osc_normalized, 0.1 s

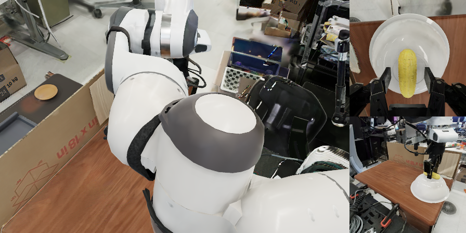R 556 -190 91, 0 0 -100, -100 3 0, 59. Camera 151 407 790, 38 -56 -73, -83 -56 0

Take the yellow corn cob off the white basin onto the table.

[-0.004, 0.000, 0.067, 0.000, 0.000, 0.000, -0.33]
